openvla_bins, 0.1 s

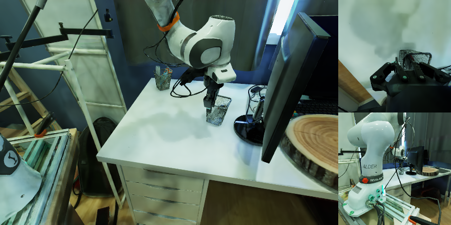R 177 -22 707, 8 75 66, 50 -60 62, 36. Camera 483, -1 -82 -57

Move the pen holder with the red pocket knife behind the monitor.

128 128 128 128 128 128 103
